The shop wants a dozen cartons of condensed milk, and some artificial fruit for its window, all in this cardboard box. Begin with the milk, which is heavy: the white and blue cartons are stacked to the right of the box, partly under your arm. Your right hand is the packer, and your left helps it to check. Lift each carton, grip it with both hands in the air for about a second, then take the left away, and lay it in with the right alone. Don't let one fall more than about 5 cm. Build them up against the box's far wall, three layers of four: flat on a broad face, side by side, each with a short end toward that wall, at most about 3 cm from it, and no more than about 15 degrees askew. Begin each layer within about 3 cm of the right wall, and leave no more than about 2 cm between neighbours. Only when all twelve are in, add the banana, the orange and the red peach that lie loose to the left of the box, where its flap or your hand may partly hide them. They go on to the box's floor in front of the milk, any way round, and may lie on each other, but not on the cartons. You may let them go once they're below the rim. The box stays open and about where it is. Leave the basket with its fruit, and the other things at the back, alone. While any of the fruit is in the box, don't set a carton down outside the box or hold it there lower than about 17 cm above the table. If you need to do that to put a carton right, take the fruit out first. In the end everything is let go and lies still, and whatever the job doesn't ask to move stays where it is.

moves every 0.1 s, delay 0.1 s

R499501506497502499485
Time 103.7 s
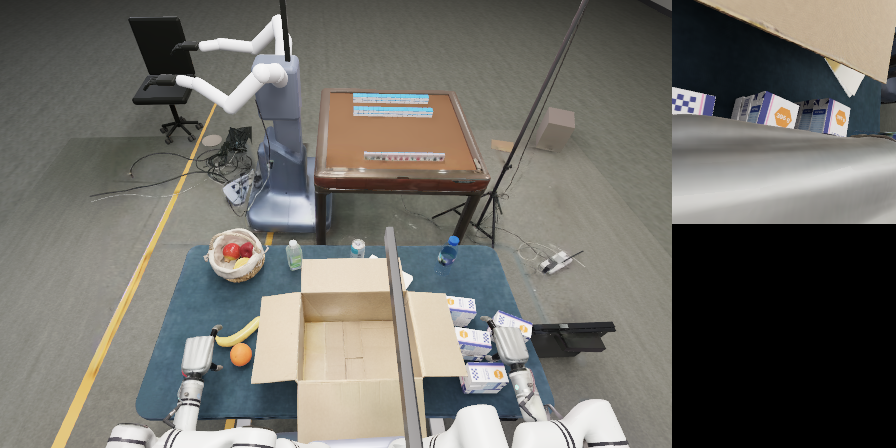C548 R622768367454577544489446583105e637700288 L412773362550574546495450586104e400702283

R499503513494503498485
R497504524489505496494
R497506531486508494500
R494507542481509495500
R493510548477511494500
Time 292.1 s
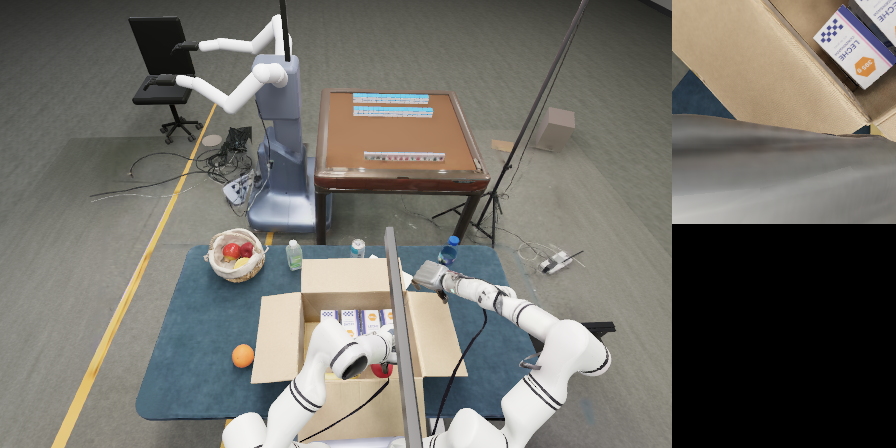C548 R580747394513596476429526565084e614656313 L542783352563573472472554579070e508670316

L524540498500495500490
L518536499500497500490
L510531501
L506527501500499500490
L503520502
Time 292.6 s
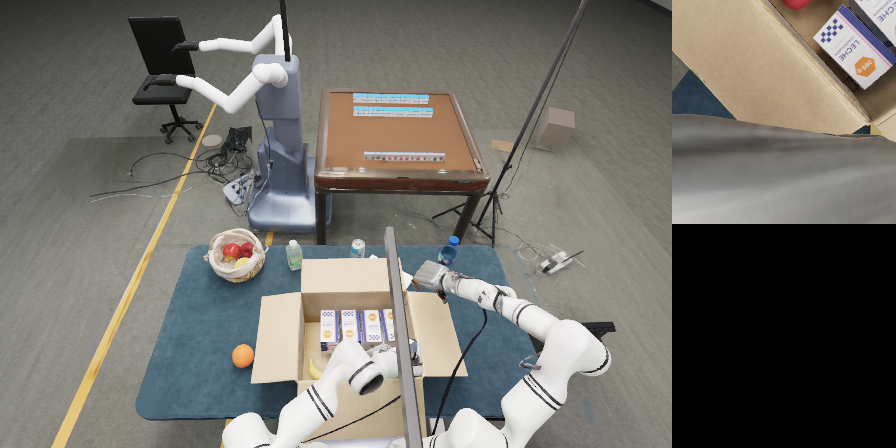C548 R580747394513596476429526565084e614656313 L550801351564573476467554577070e516689315

L502514502
L501506502
hold
L501499502
L501499502
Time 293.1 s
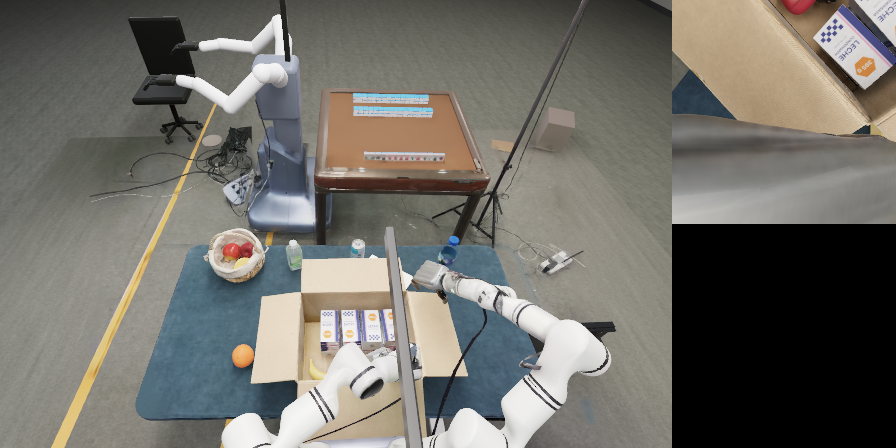C548 R580747394513596476429526565084e614656313 L551805351564573476467554577070e516694315

L501498502
L501499502
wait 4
L499499500500500500540
L499499500500500500540
L499497500500500500527
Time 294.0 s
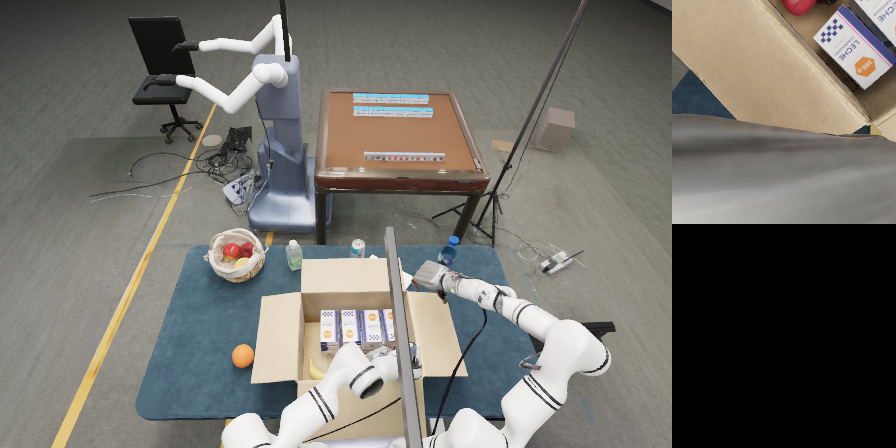C548 R580747394513596476429526565084e614656313 L551804352564573476467554577093e516693315

L499496500500500500507
L495487501
L493480502
L487467503501499499500
L483459501
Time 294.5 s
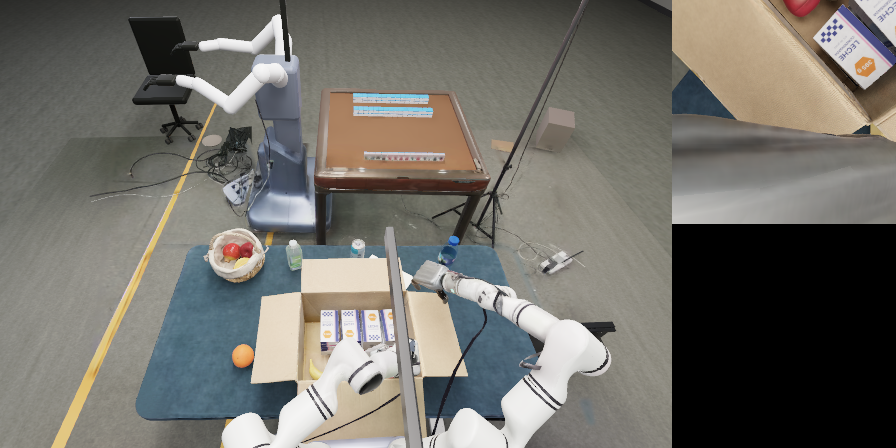C548 R580747394513596476429526565084e614656313 L547797352565572477467555577097e513684316

L472450503501500501500
L467445505502500502500
L457447509503500504500
L453452510504501505500
L446459512505502506500
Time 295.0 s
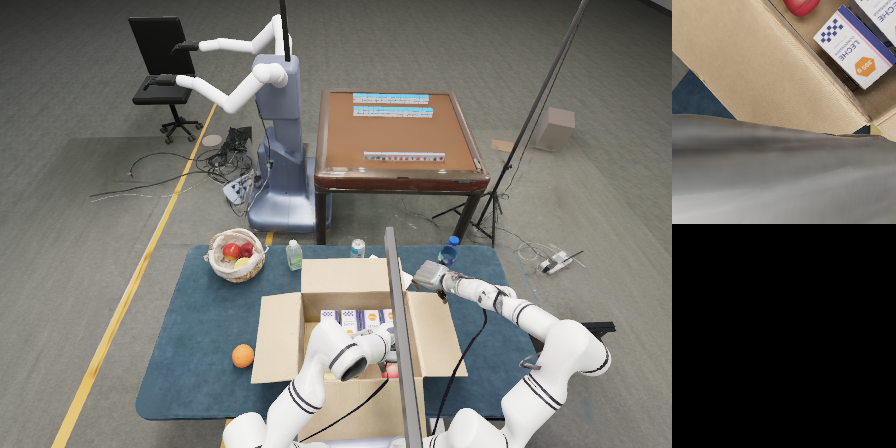C548 R580747394513596476429526565084e614656313 L528771355561577479464550579097e502660313

L444463514505503507500
L441469515504503508500
L440472516505504509500
L437476516505505508500
L437478516504506508500
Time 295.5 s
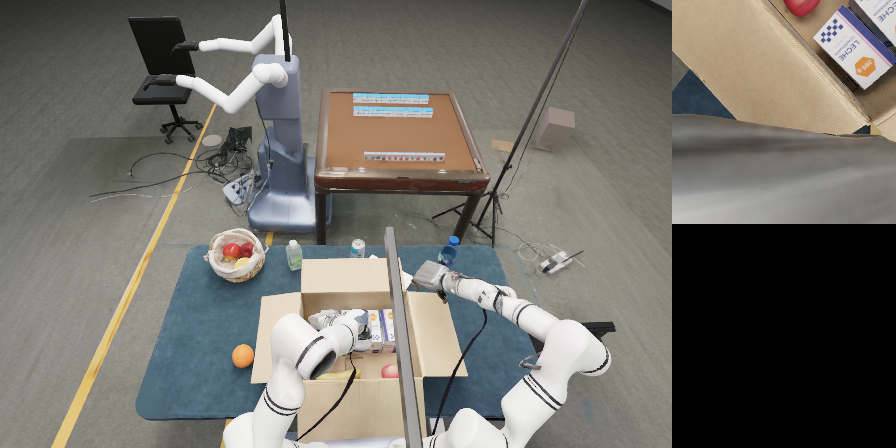C548 R580747394513596476429526565084e614656313 L497756363547587482464537586097e487646309

L437483517503508506500
L436487517502509505500
L434492516501512503500
L434495516501514502500
L434500514499517500500
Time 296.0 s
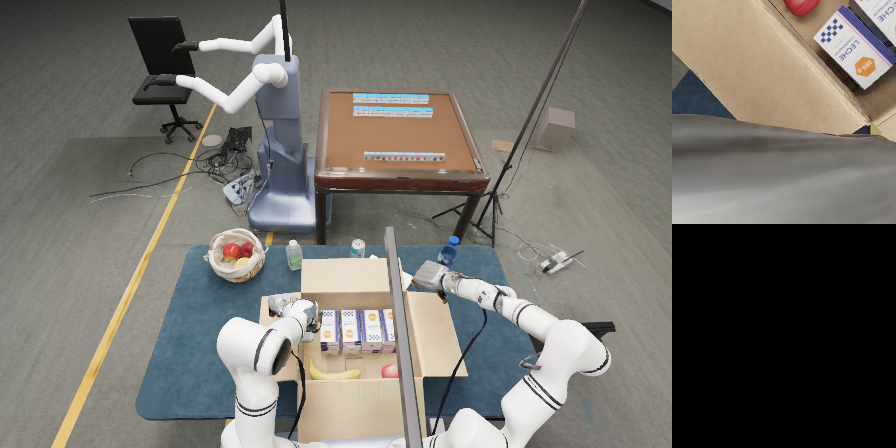C548 R580747394513596476429526565084e614656313 L464749372535591478478531593097e468641309

L434504514497520499500
L435513514495522497500
L438520515494524495500
L448536510491527496500
L457547507489528498500
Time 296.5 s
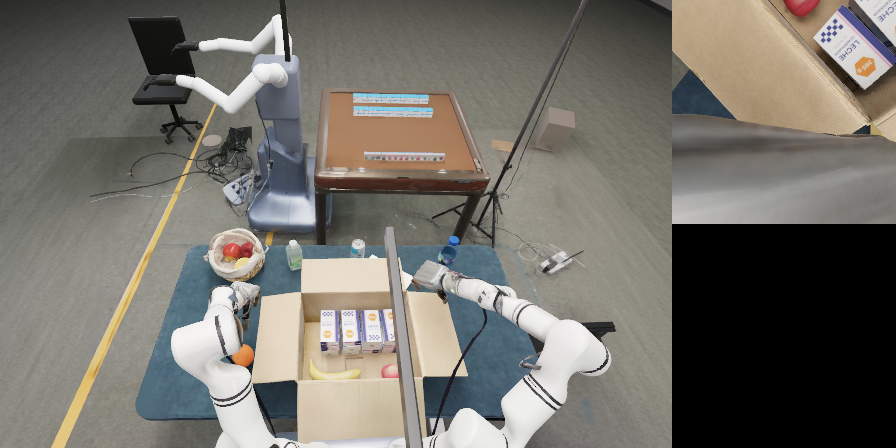C548 R580747394513596476429526565084e614656313 L431757381523588458519539590097e449650318

L474557502489526498500
L482562499490524500500
L494558495493518500500
L501551493496513500500
L505540491498507500500
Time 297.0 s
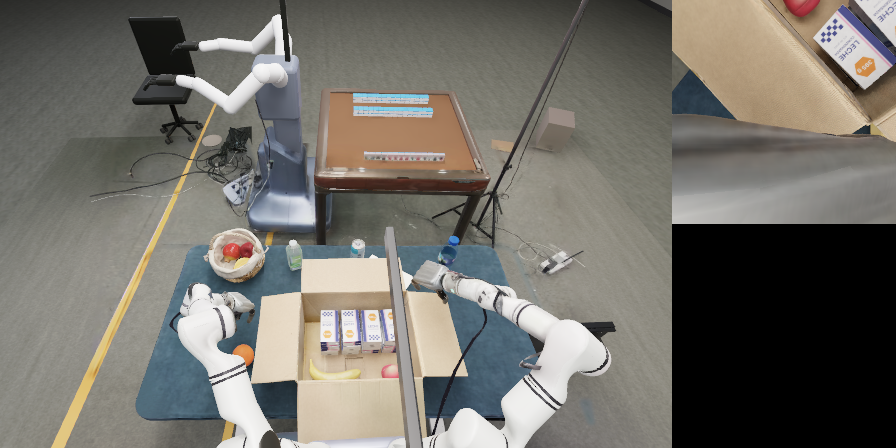C548 R580747394513596476429526565084e614656313 L422785381502581441550551570097e439674334

L505532491499504500500
L504522492
L503516493
L502508497
L502503498
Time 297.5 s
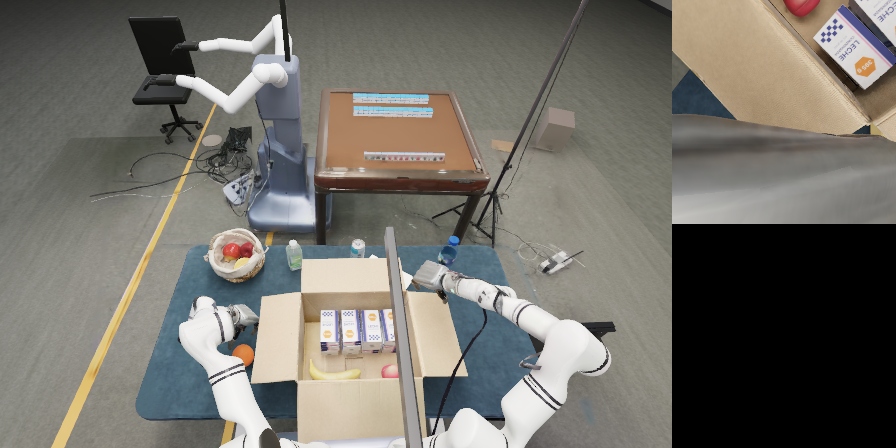C548 R580747394513596476429526565084e614656313 L423795377499580440552551568097e436682335

hold
hold
hold
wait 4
L500509495
L500519490
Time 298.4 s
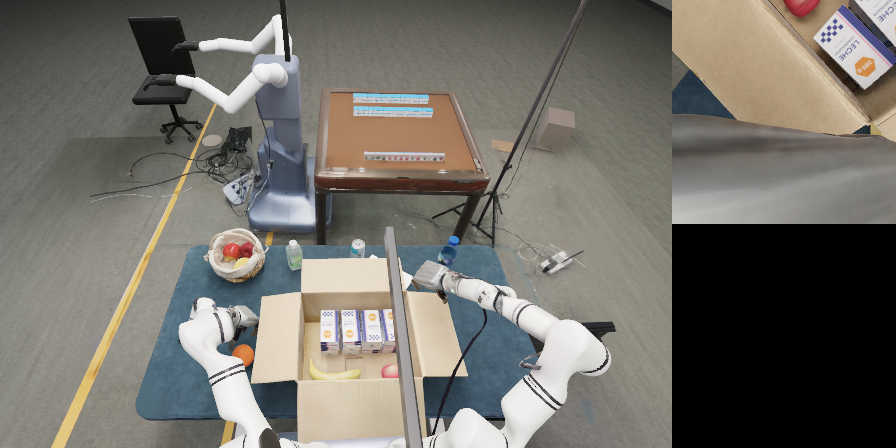C548 R580747394513596476429526565084e614656313 L423796377499581441553551568097e436683335

L500525485
L501526485
L501520488
L501514491
L500507496
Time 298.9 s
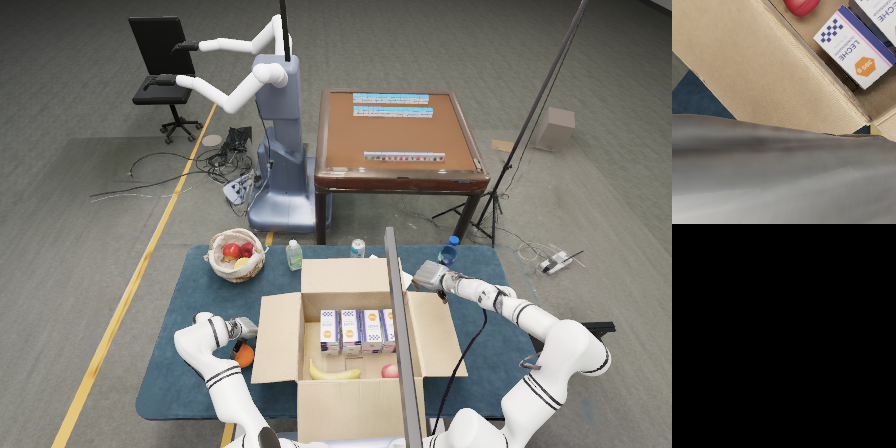C548 R580747394513596476429526565084e614656313 L423807371499580440553551568097e432688334

L501503498
hold
hold
hold
hold
L500500500500500500460
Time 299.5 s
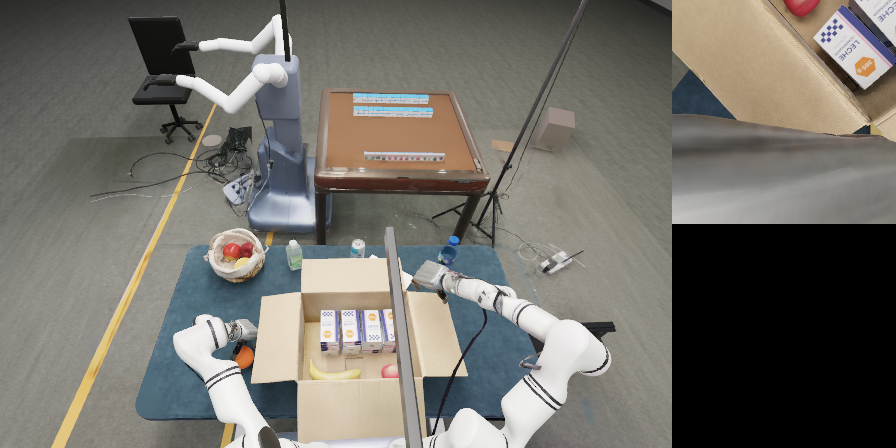C548 R580747394513596476429526565085e614656313 L423807371500580440552551568097e432688334

L500500500500500500460
L500500500500500500460
L501501499500500500460
L501501499500500500460
L501501499500500500460
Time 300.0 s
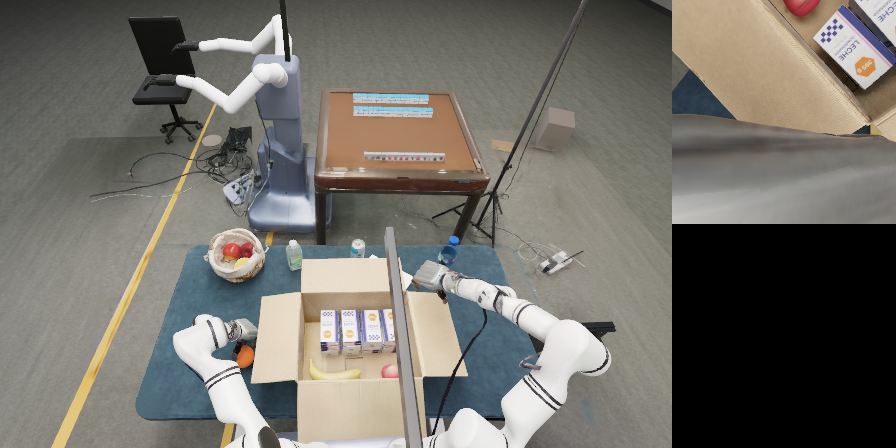C548 R580747394513596476429526565085e614656313 L423807371499580441552551568070e432687334

L501493499
L501484499
L498469500
L495460500
L494447499501500499490
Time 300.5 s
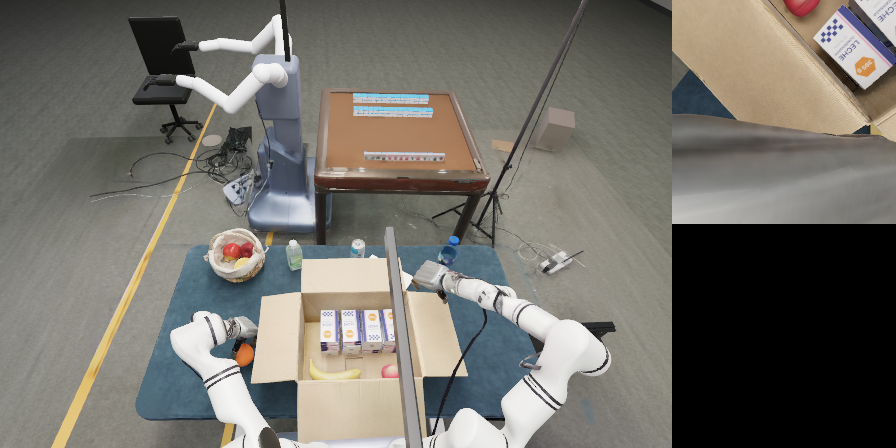C548 R580747394513596476429526565085e614656313 L423797370500580440552551568070e433678332

L494440496
L498435495
L505434494502500500490
L516436494
L523439492502502501490
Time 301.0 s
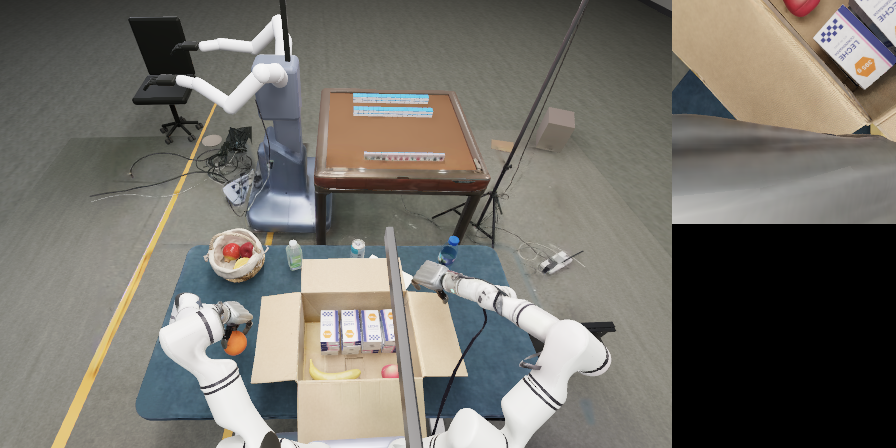C548 R580747394513596476429526565085e614656313 L425765367503581442551549570070e440656321

L539449492502504501490
L548458491502504501490
L557471491502504502490
L560480493502504502490
L563489493502504502490
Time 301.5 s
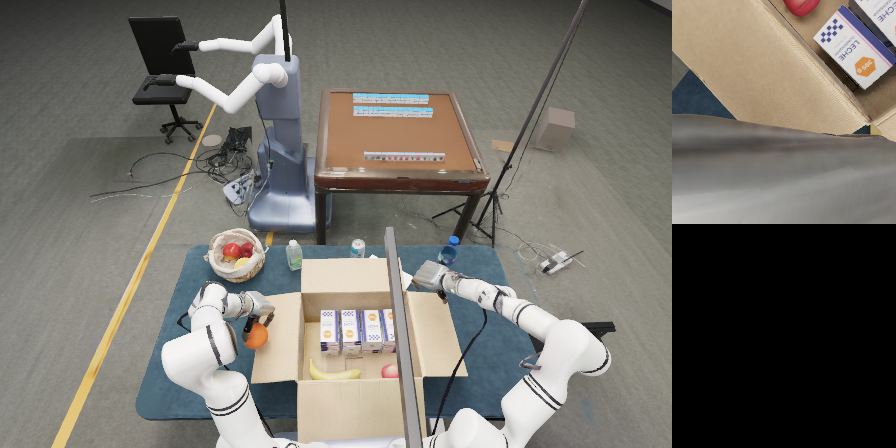C548 R580747394513596476429526565085e614656313 L451746362500582443554548569070e454640307

L563495494503504502490
L564502492502503502490
L564507493502503502490
L563515492502504502490
L561521492502503501490
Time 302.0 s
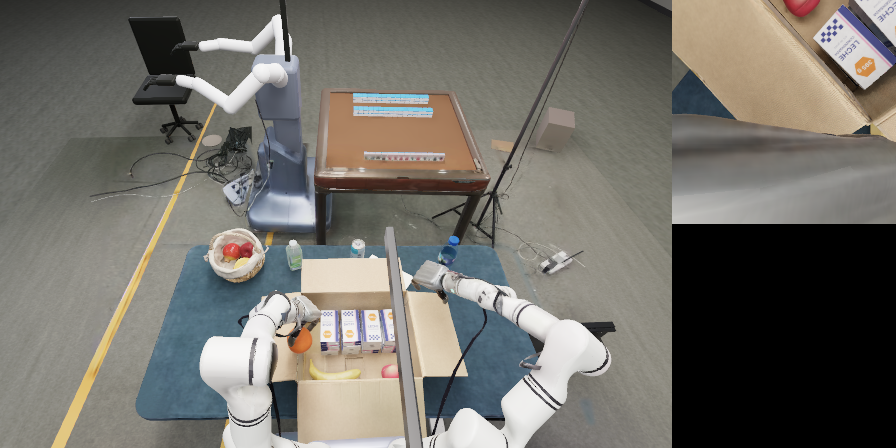C548 R580747394513596476429526565085e614656313 L484748359494584446557547568070e471638303

L558528491502502501490
L557533491502503501490
L554538490502502501490
L552540492502502500490
L548542492502502500490e520537538
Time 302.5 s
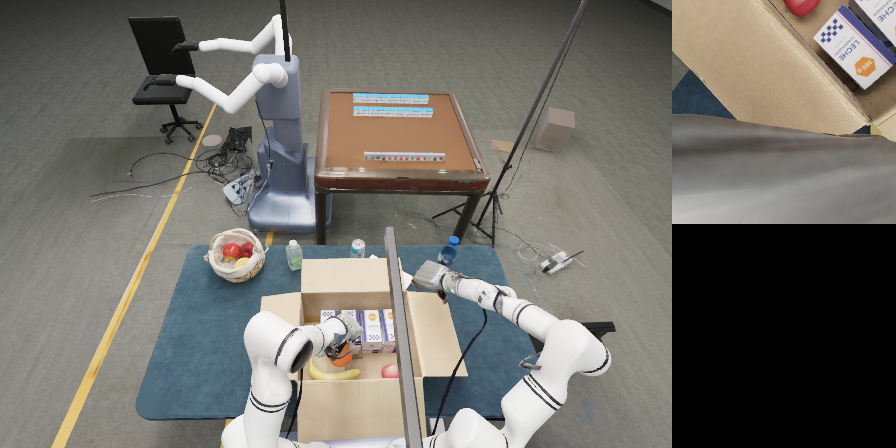C548 R580747394513596476429526565085e614656313 L513766354491586449559546567070e483648313

L543543493503503501490
L536542494502502500490
L530541496502502500490
L522538498
L517535497
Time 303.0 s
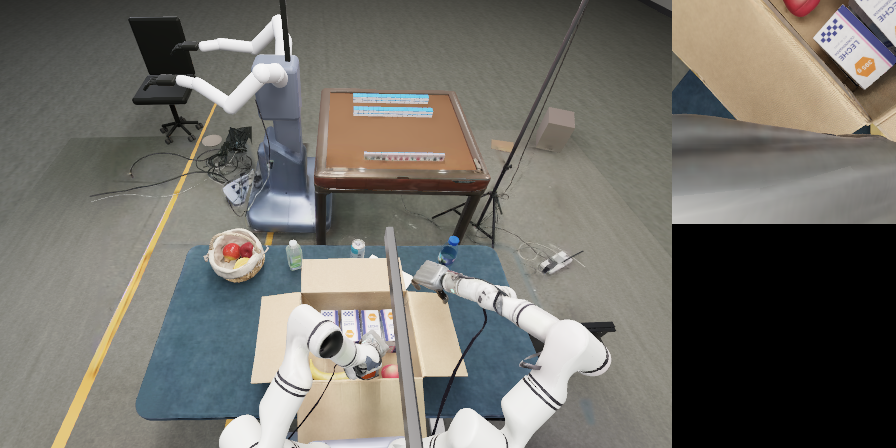C548 R580747394513596476429526565085e614656313 L530787351489587452561544566070e495666325

L510529499501501500490
L506525500
L503518502
L502514502
L502506502
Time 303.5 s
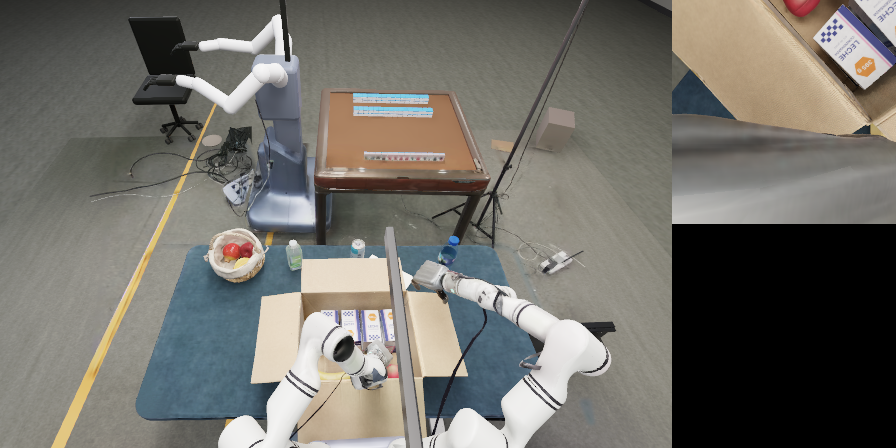C548 R580747394513596476429526565085e614656313 L533799350488587453561544566070e501678328

L501502501
L501499502
L501499502
hold
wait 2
L501499501500500500529
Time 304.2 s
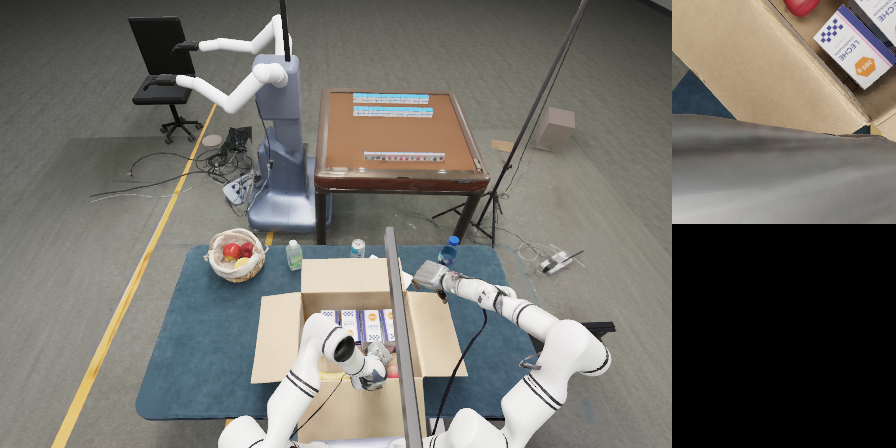C548 R580747394513596476429526565085e614656313 L533799350488588453561544566070e501679328

L500499501500500500529
L500497501500500500523
L500496501500500500506
L500488503
L500482503
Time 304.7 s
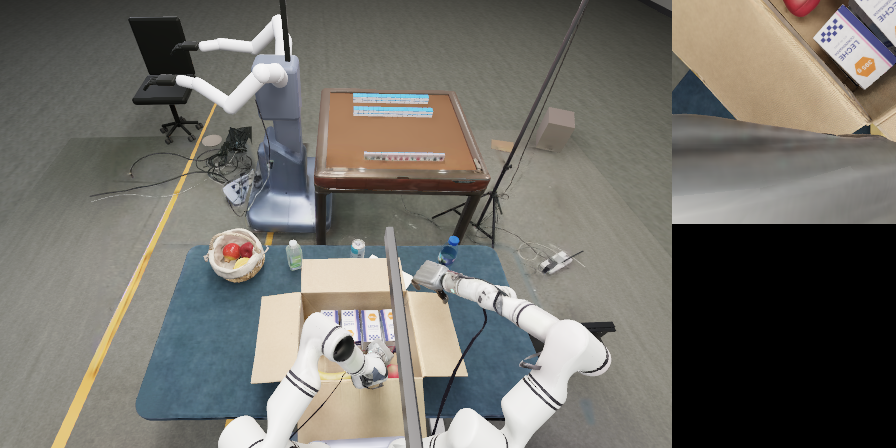C548 R580747394513596476429526565085e614656313 L533797351488588453561543566085e499675327

L493470509500501500500
L485463512
L469459518501502500500
L458459520502503499500
L448462522502504499500
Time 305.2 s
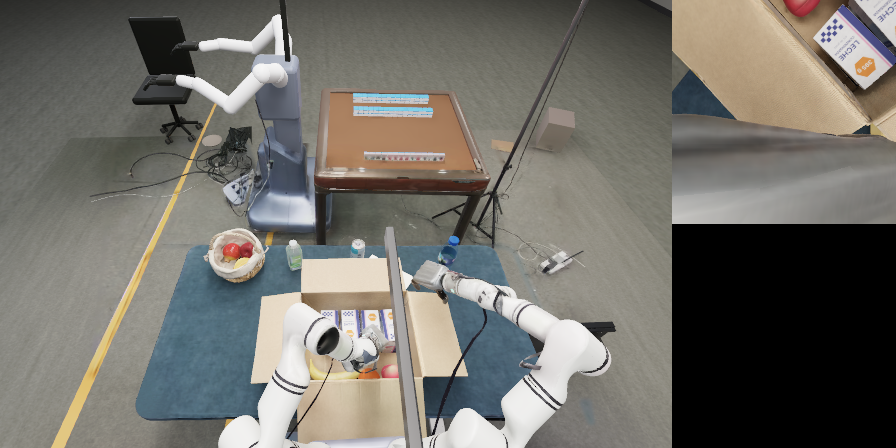C548 R580747394513596476429526565085e614656313 L522779359487588455564542564085e486661325

L446464523501504499500
L444467522501504499500
L444468522501504499500e443481485
L446471520501504499500
L450472519500502497500
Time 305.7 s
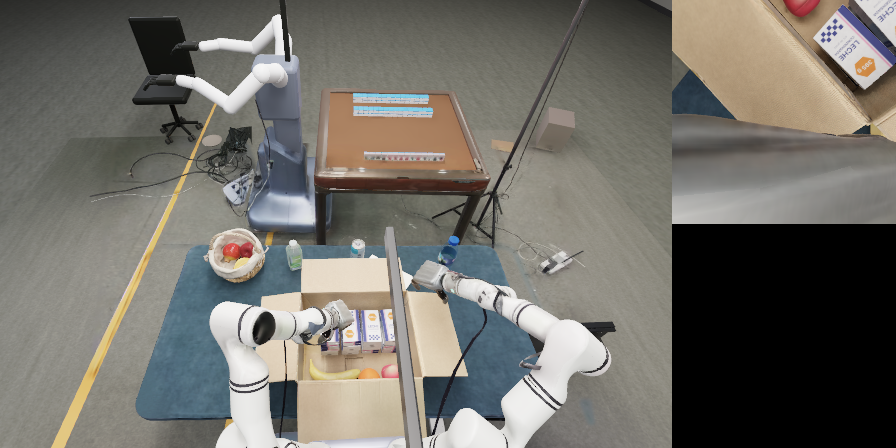C548 R580747394513596476429526565085e614656313 L495761370484590459570539560085e460649321

L456475517
L460478515500502499500
L469483511500504500500
L473486510
L482491506500502499500
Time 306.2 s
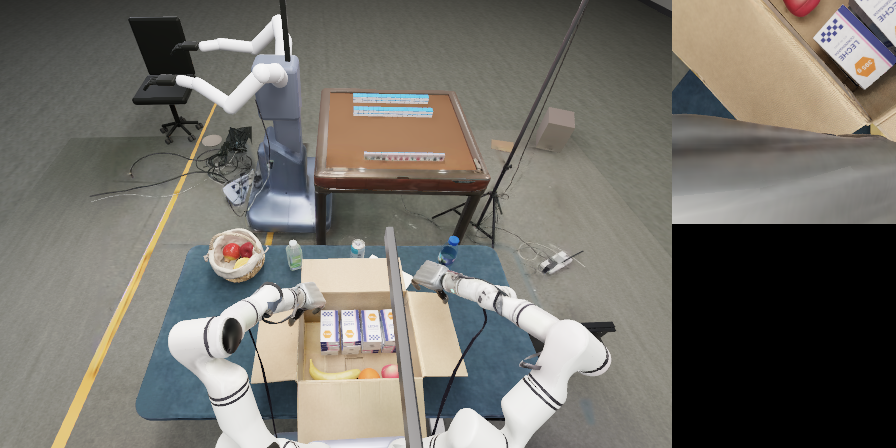C548 R580747394513596476429526565085e614656313 L477751378484590461573538557085e449645314

L487493504
L494497502
hold
hold
hold
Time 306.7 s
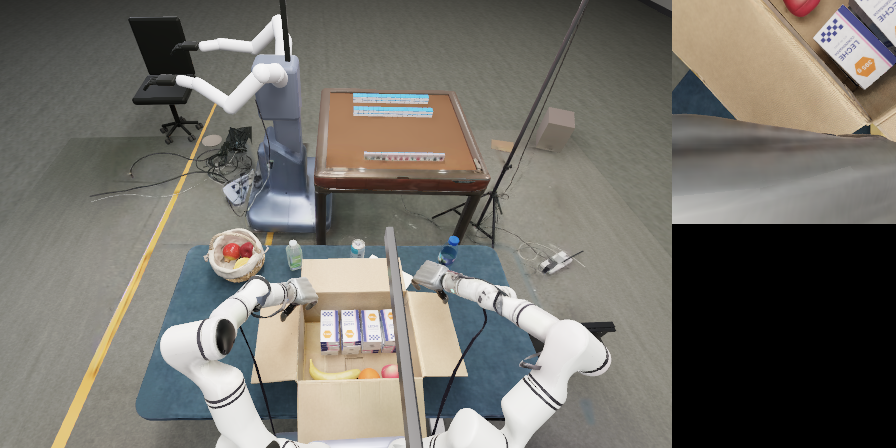C548 R580747394513596476429526565085e614656313 L473749379484591461574537556085e447645313

hold
hold
hold
hold
hold
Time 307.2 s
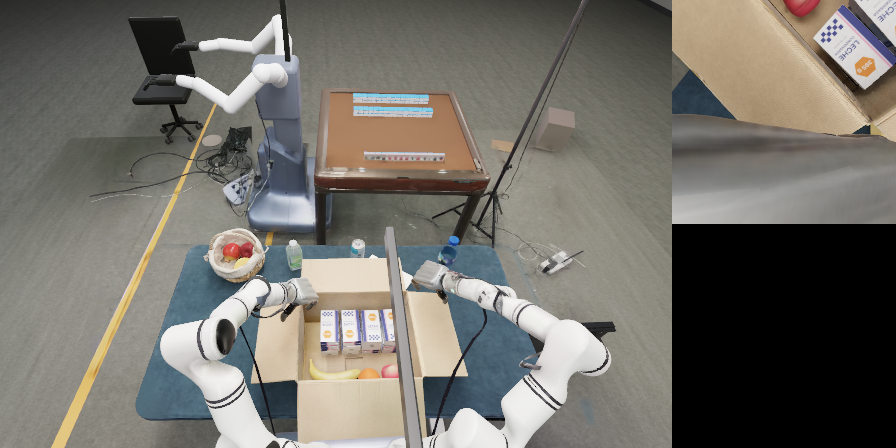C548 R580747394513596476429526565085e614656313 L473749379484591461574537556085e447645313

hold
hold
hold
hold
hold
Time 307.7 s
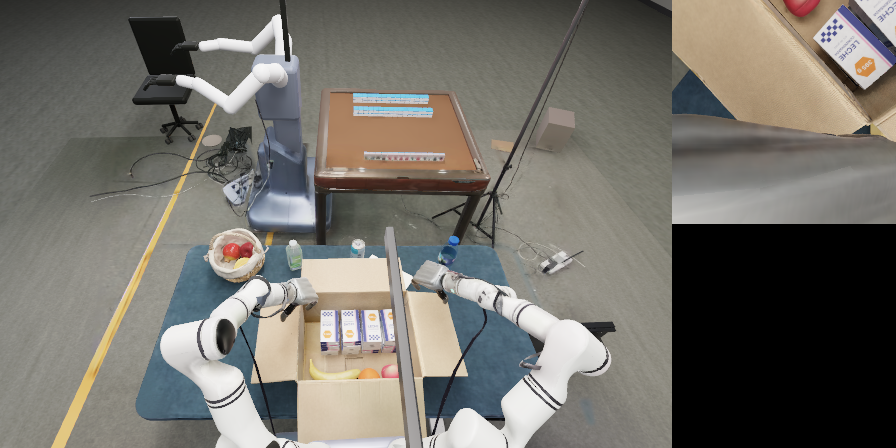C548 R580747394513596476429526565085e614656313 L473749379484591461574537556086e447645313

done
